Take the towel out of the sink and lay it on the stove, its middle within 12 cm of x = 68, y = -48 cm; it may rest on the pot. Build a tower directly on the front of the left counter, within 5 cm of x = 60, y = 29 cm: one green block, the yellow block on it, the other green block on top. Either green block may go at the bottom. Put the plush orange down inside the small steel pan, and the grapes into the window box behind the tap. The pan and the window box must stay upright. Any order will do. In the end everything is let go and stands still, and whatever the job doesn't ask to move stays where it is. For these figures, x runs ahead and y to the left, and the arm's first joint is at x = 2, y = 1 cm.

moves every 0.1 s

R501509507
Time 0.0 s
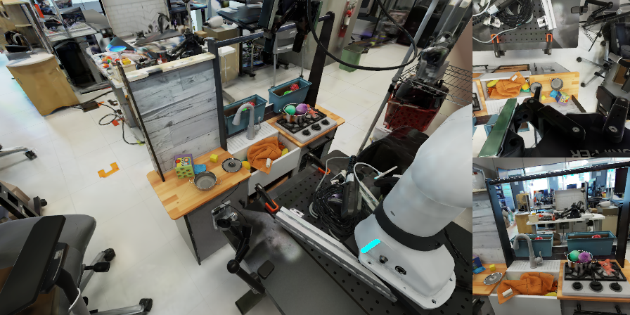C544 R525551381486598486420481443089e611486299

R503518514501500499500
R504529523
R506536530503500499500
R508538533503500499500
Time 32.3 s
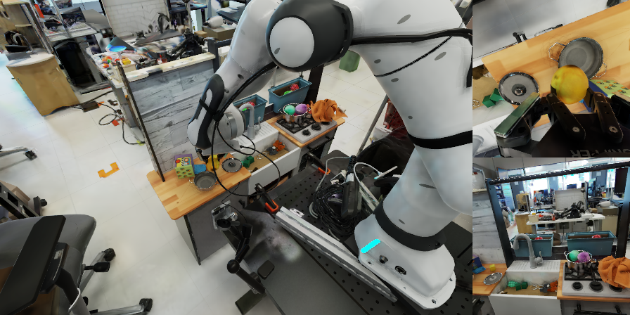C544 R471674415490599505405492469047e532526355

R484505483499496492490
R489510489499498494490
R493513493498500495490
R496514495498500496490
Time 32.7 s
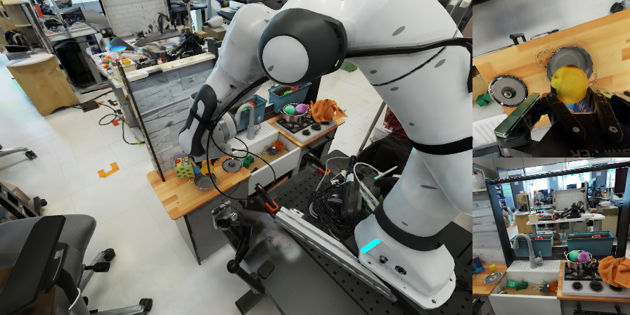C544 R467675411494600506406497465047e529529350

R497513496498501497490
R497512496498501497490
R497510496498501498490
R497509495497501498490
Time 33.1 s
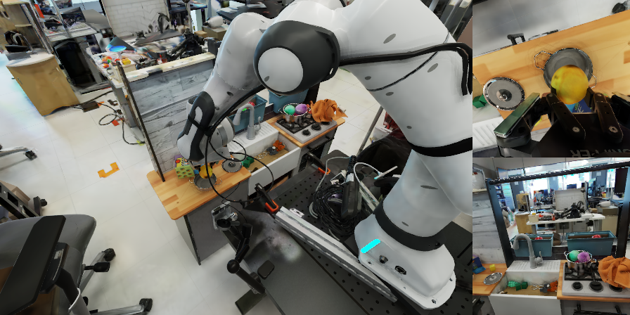C544 R465679410495600506407498464047e527532350

R497508495497501498490
R498507495497502498490
R499505496497502498490
R500503496497502498490
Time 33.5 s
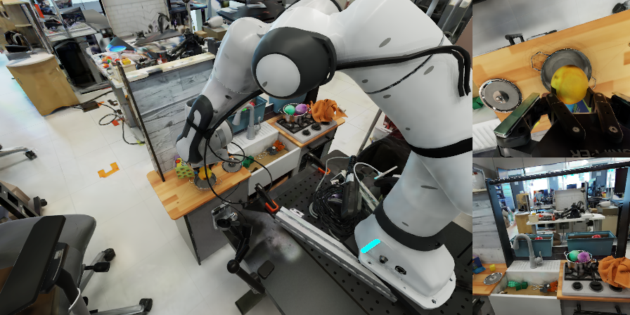C544 R464680410495600506407498464047e526533350

R501502497497502498490
R502501497498502498490
R502501497498502498490
R502501498
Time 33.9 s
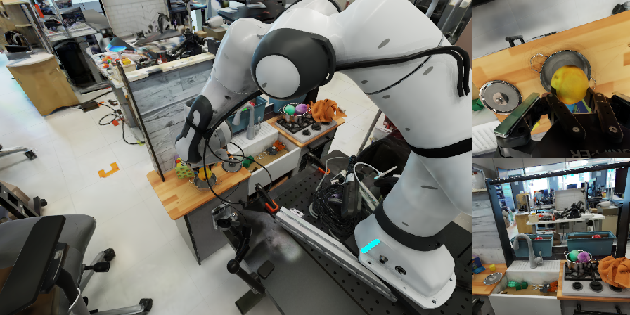C544 R464680409497600505406499465047e526534350

R502501499
hold
hold
hold
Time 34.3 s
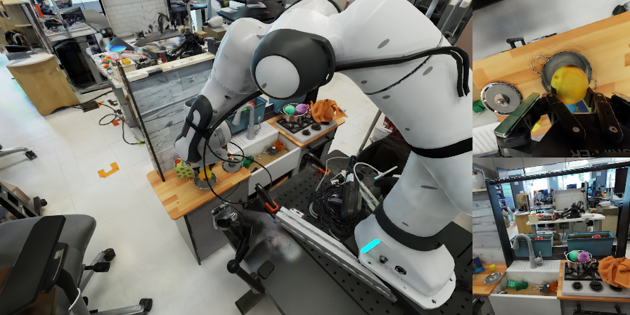C544 R464681409497600504406499466047e526534350

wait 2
R498508500
R498516500
R497522500
R496525500
R495519500
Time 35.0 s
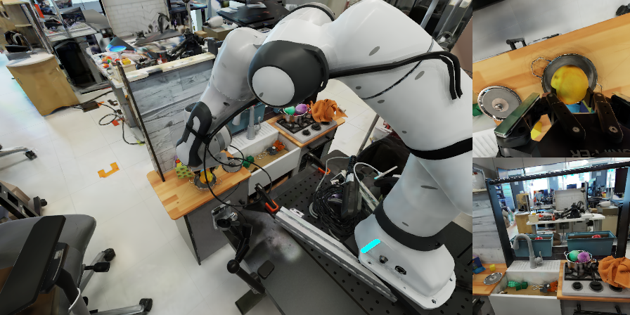C544 R465685409499600504406500466046e525538350

R494512500
R494505500500500502524
R494501500500500503524
R496500500500500502524
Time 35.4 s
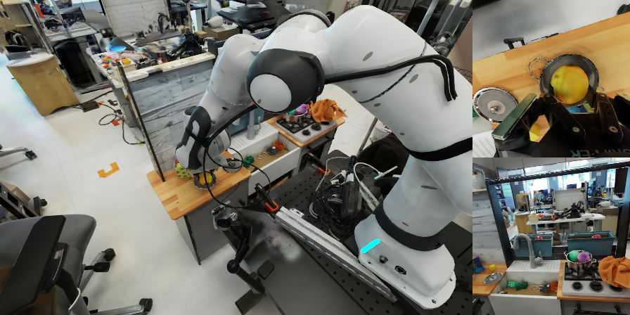C544 R464688409499600505406500465058e524540350

R498500500499500502517
R500500500499500501507
hold
hold
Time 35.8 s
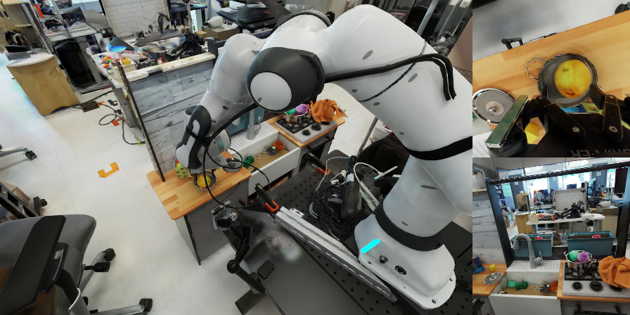C544 R463688409498600504406499466070e524540351

hold
hold
hold
hold
hold
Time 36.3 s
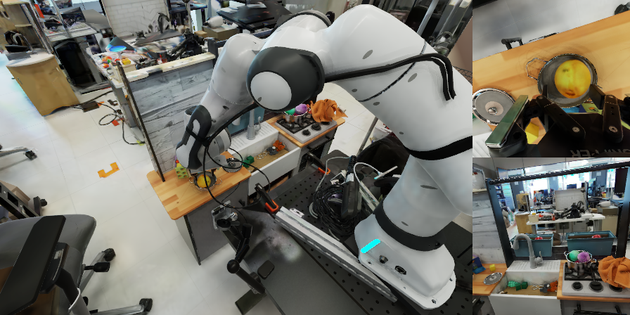C544 R463688409497600504406499466070e524540351

R501488500
R501476500
R502461501501497502500
R506449501502494503500
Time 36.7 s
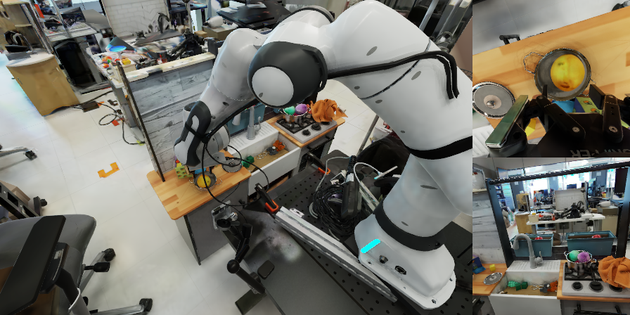C544 R461685410496600505406498465070e525539351

R522457509503492504490
R536469516503491503490
R547482522503491503492
R539491515502494502500
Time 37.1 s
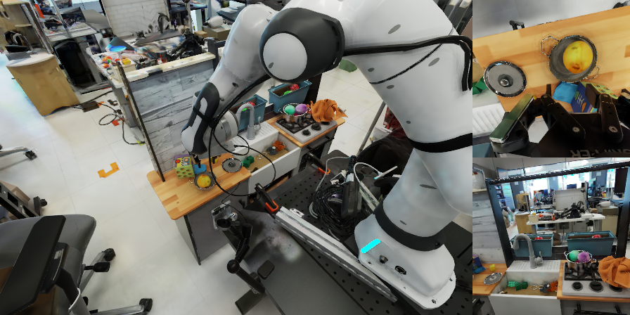C544 R466675416490599508410495457060e530530353

R538495515501495502490
R536495515501495502490
R537494518501494502492
R530494513501496501500
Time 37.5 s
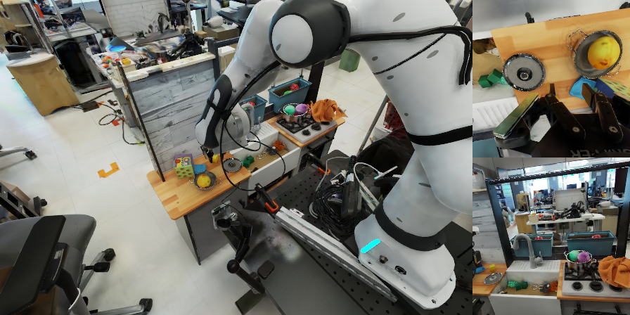C544 R477675424487599510413493452049e536527361

R532493515501496501491
R533494517501495502491
R536494520502495502492
R530495514501496501500
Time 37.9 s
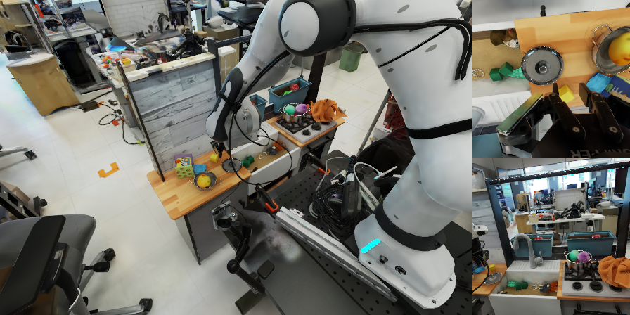C544 R486675432484598511415492448040e542526368

R532495516501496501490
R532495516501495501490
R536495520502495502490
R530495514501496501500
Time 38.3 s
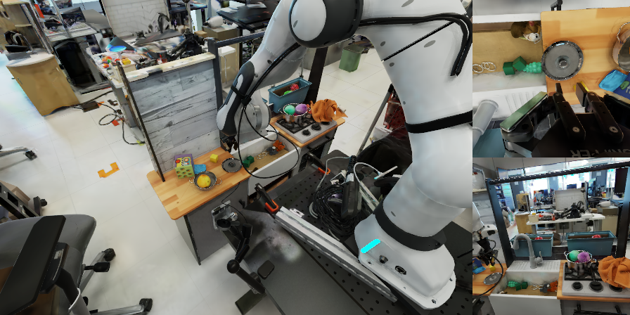C544 R494675440482598512417492444030e549526374

R532496515501496501490
R532496516502495502490
R535496519502495502492
R529497513501496501500
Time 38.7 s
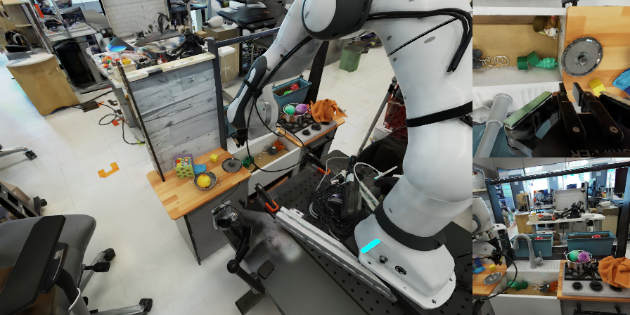C544 R503674447479597513420491441020e557526379

R531498515501496501490
R531499517502495501490
R533500520502495502492
R526501514502496501500
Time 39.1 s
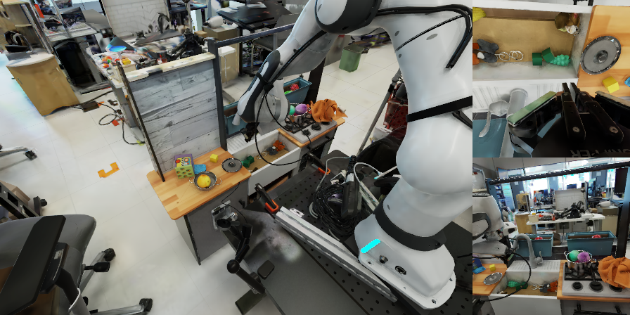C544 R512673455477596515423491437010e565526384

R527508516502496501492
R526516518502495501492
R527522522502495502494
R520520518502496502500
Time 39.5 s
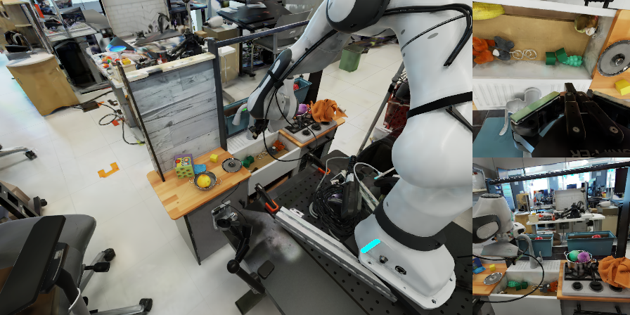C544 R521675461475596516426491434002e573528388

R515530517502497502500
R508539514502497502500
R504547514502496502490
R501539510502497501498
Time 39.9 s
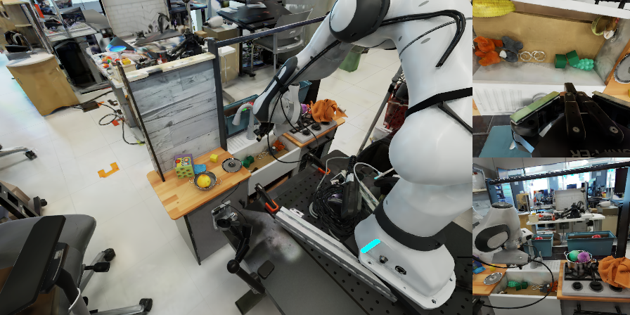C544 R525683465473595516428491431001e578536393

R500543511
R498542511501498501500
R497542511
R498538510
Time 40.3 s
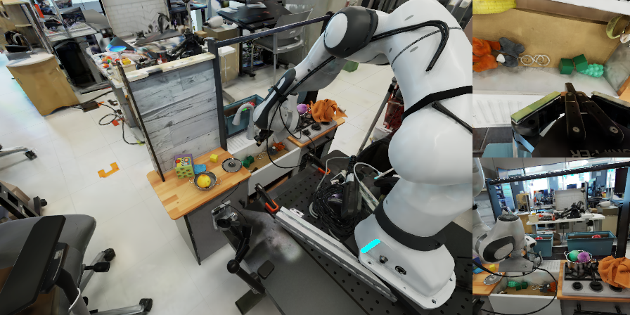C544 R525693467472595516429491430000e578546396

R498534509
R497530508
R497525507
R497522505
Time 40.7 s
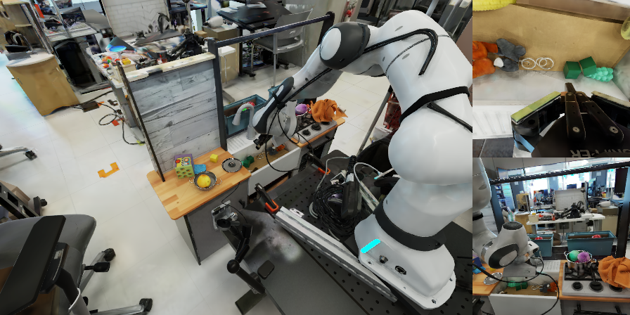C544 R525700470471594517429491430000e578553397

R497520503
R497519502
R497518501
R498518501
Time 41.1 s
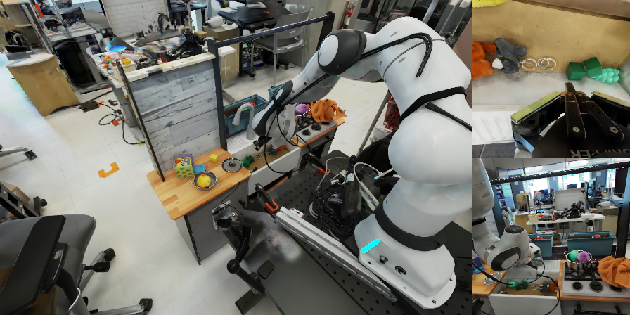C544 R525703471471594518429491430000e578557398

R498516500
R498514499
R498511498
R498509497
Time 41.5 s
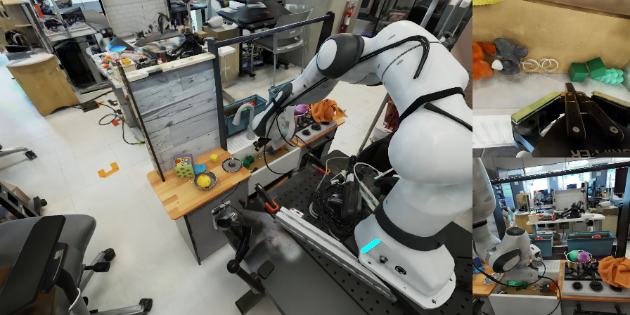C544 R525705472471594518429491431000e578559398

R498508496
R498508495
R498507496
R499505497
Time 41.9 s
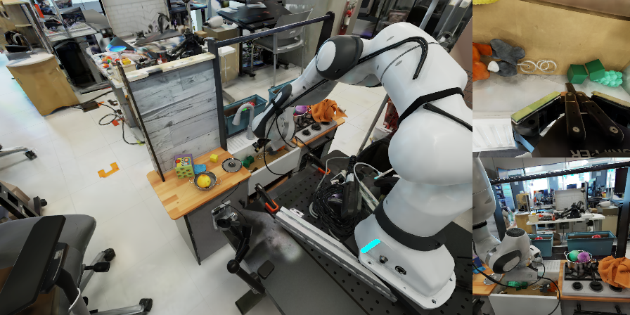C544 R524706471471594517429491430000e578560398

R500503499
R502501500
R503500501
R503500501
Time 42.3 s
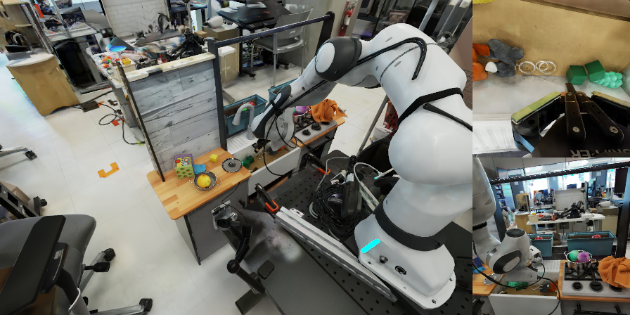C544 R524707471471594517430491429000e577561398

R502500500
hold
hold
hold
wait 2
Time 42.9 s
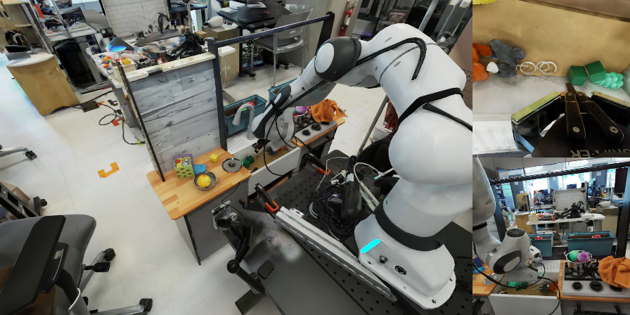C544 R524707471471594517430491429000e577561398

hold
R500504500498500503500
R498509501496500505500
R497517503493500508500
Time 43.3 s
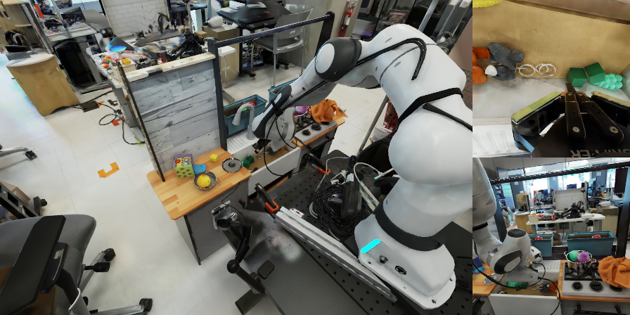C544 R524708470471595515430490430000e577561398

R495523506491500510500
R495527509493500510500
R494528511496499508500
R491523508499499506500
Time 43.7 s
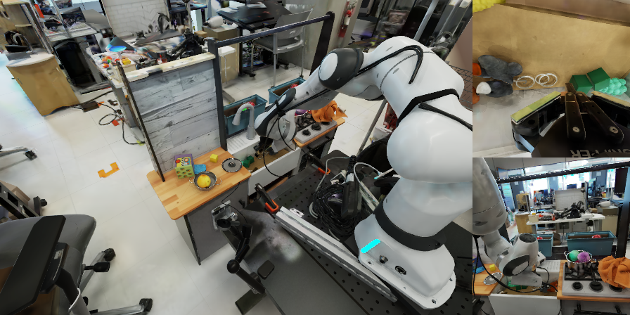C544 R525715471466594506430479432000e582570398

R486517505501499505500
R483510501501499504500
R482504499501499504500
R482501497502499503500
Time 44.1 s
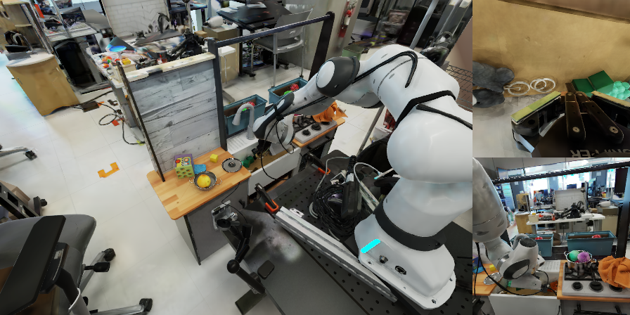C544 R522719470464593505431477432000e581575398

R483499496502499503500
R484499496502500502500
R485499495502501502500
R488499497502501502500
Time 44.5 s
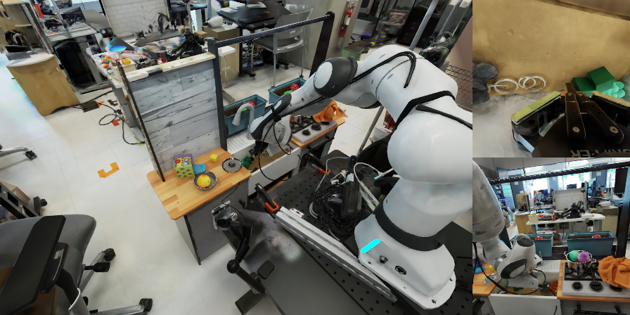C544 R518719468464593505432477431000e580575397

R492500498502501502500
R497491499503501502500
R500483499503501501500
R500476492505499499514
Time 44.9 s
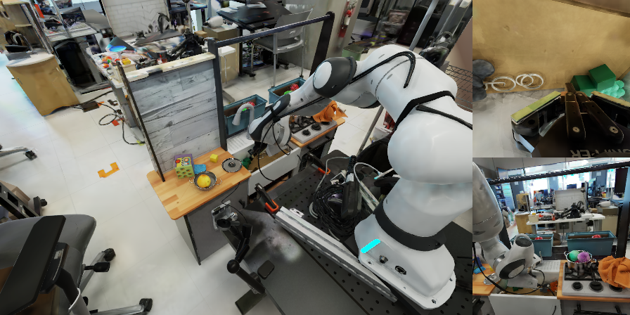C544 R517718468464593507432479430001e579574397

R500469485507497497511
R498471476508496496530
R497477470507495495520
R499482469507495494519
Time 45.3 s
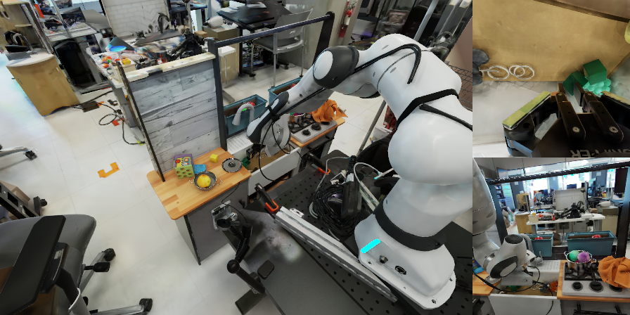C544 R515712464466593512434486426028e577567397

R502487476505497495509
R504488481504498496521
R505488485504498497521
R505488487504499497518
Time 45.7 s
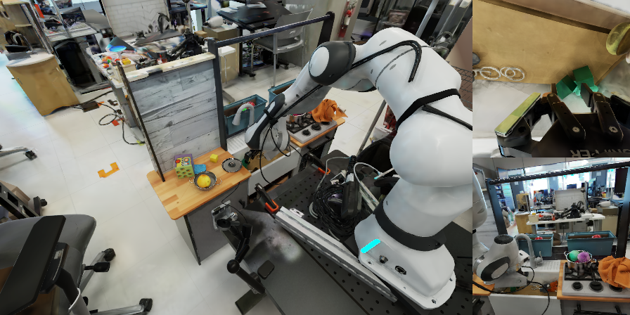C544 R514711459469594515436491424049e573563396

R504489487504499497508
R503489486504499497500
R502489486503499497500
R502490488503499498500
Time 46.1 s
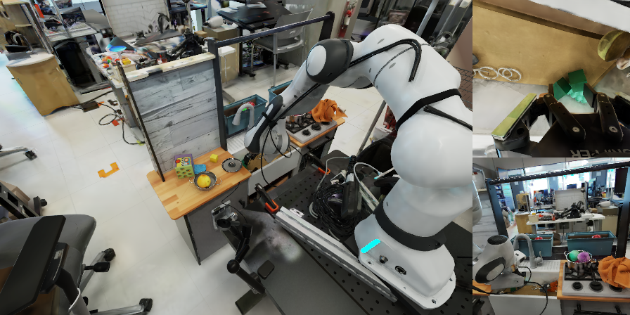C544 R514711456471594517437495422053e570561396

R503490492
R504491495
R505491496
R505492497
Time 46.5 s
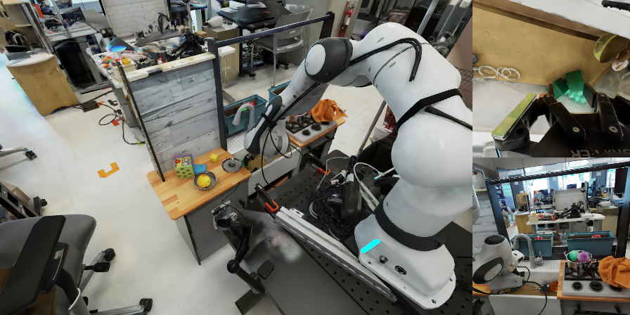C544 R514710455472594518438496422053e569560395

R504493497
R502495497
R501497498
hold
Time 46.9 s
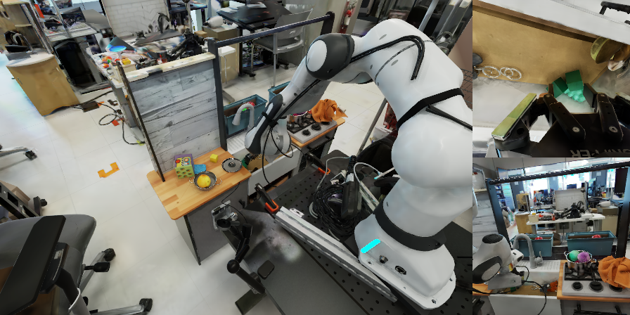C544 R515708454472594519437497422053e570558395

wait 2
R499501501
R498501501
R498501501
R498501501
R498501501
R498501501
R498501501
R498501500499497500500
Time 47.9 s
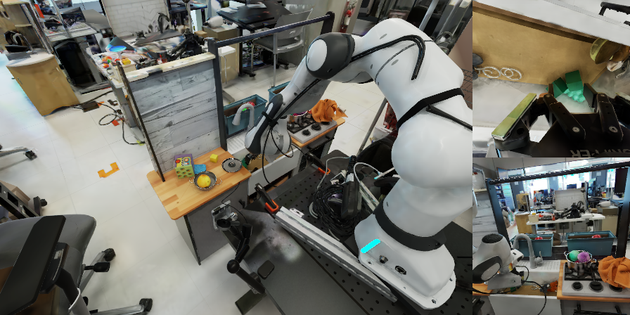C544 R515708454472594518437497422053e570557395

R498501499497495500500
R497500497494491500500
R496499495492488501500
R497497496491487501500
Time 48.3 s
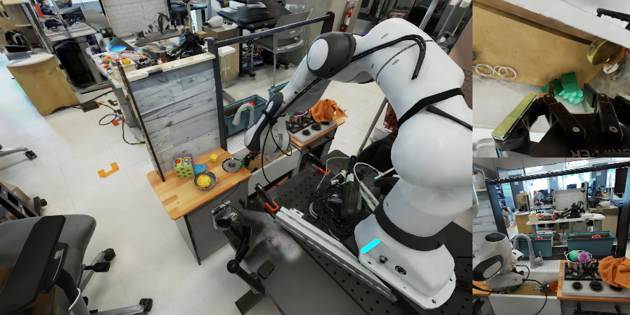C544 R514709453472595514442495418053e570557395

R499496497491487502500
R501497498493490501500
R501498499496494501500
R501499499497496501500
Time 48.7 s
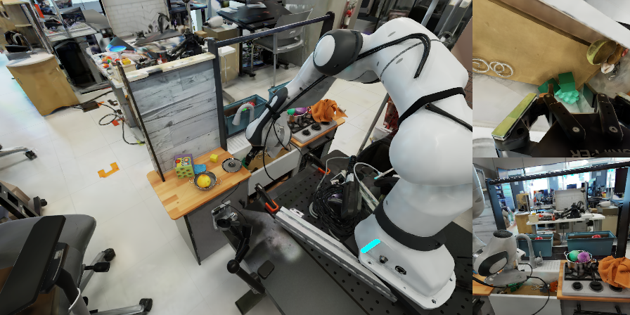C544 R514708452470595505450489414053e575557397

R500500498498497500500
R500500498498498500500
hold
hold
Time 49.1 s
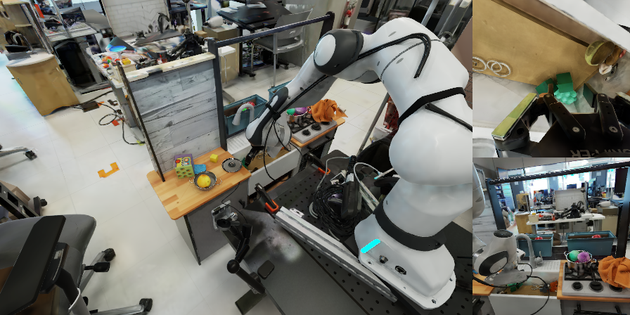C544 R514708452470595504453488413053e575557397

hold
hold
hold
hold
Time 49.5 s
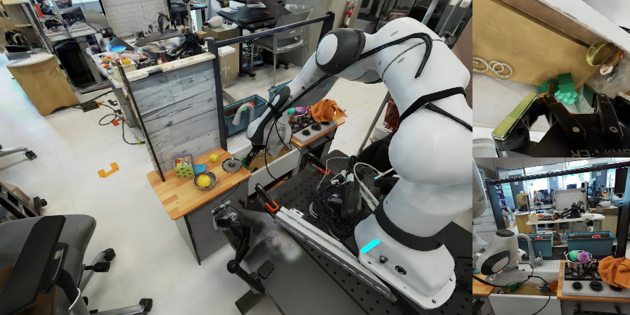C544 R514707452470595503453488413053e576557397

R498501499
hold
hold
hold
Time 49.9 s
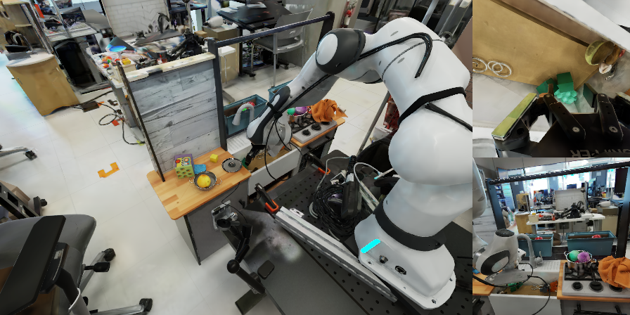C544 R514707452469595503452487413053e576557397

hold
R500502500500496499495
R500503500499492498495
R500505501498487498489
R500507503498483497493
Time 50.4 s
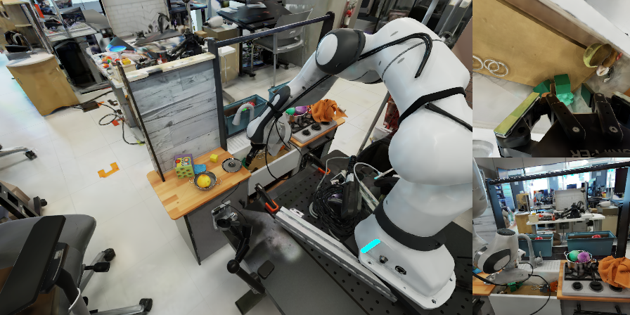C544 R514708451471596498458486410044e576557397

R500510505499483498491
R499513505500485499500
R498516504500490500500
R496518503501494500500
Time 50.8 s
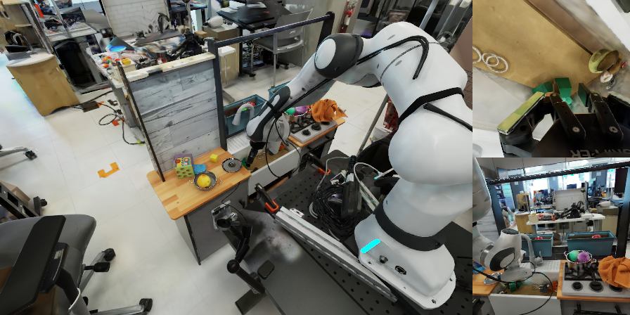C544 R514710451473596493469485406038e576560397

R495519502501496501500
R494519502501497501500
R494518503501497501500
R494517504
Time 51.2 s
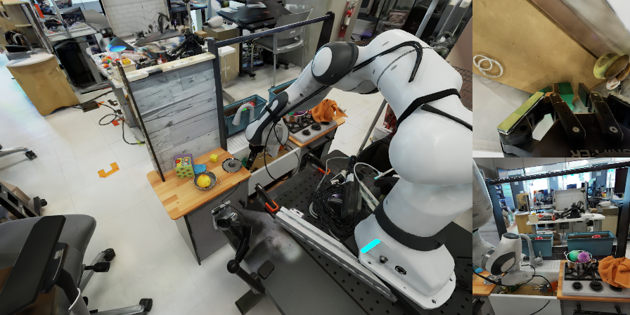C544 R513715450473596493470485406038e575565397

R495512504
R496508504
R497504504
R498502504
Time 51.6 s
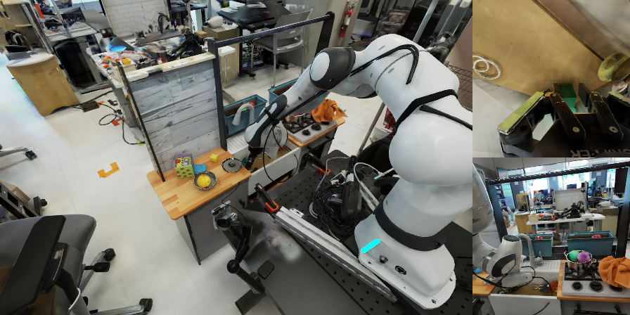C544 R512718451473596493470485406038e575568397

R499501503501498500462
R499501503501498500462
R499501502501498500465
R499501501501498500471
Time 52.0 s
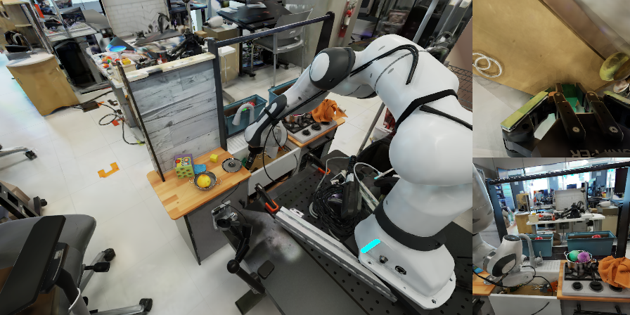C544 R512717451473596493471485405029e575568397

R499501501501499500472
R499501501500500500472
hold
hold
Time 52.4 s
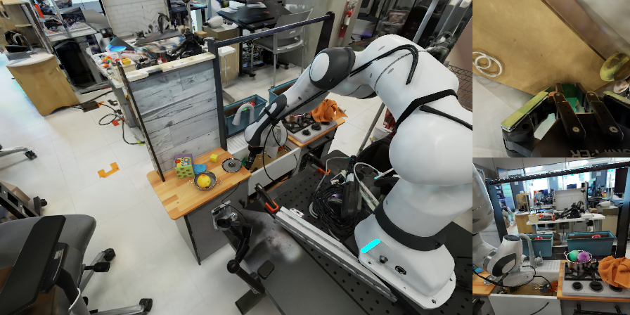C544 R512717451473596493473485405029e575568397

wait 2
R502490501
R504479502
R506461502
R508444501
R505424498501502501490
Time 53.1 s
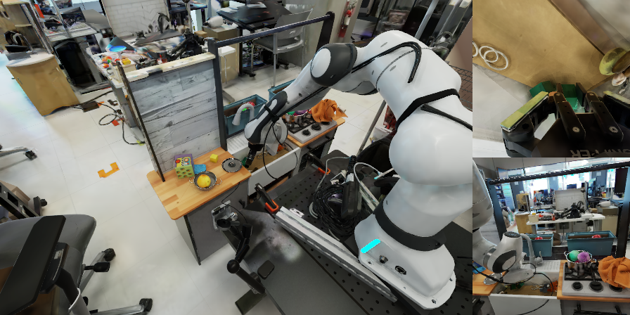C544 R512714453473596494473486405029e575565397

R504412491501503501490
R506430483500503500490
R507431476500504500490
R506430471500505500490
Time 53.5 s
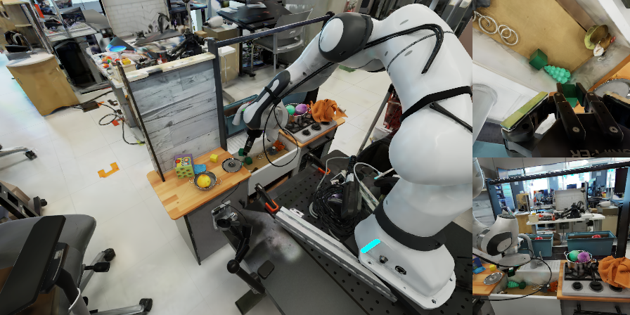C544 R509693455472596497472489405029e575547395

R497429462500506500490
R490428454501507500490
R485443449502506500490
R483459446502506500490
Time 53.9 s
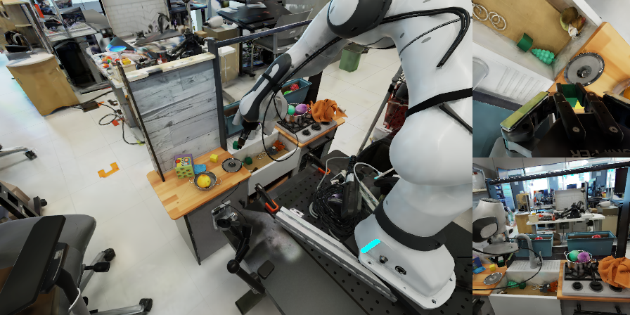C544 R501676447470595500468490406029e573532390

R484473446502506499490
R494483459501505499490
R495488462501505499490
R495490465502506499490
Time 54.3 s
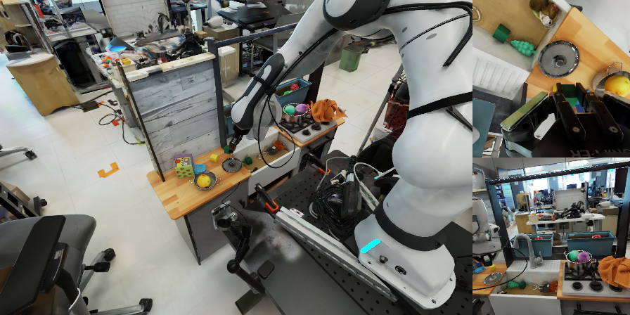C544 R492673435469595502466491406029e567527386

R491490463502506499490
R495490469502505499490
R493489467502505499490
R491489467502505499490
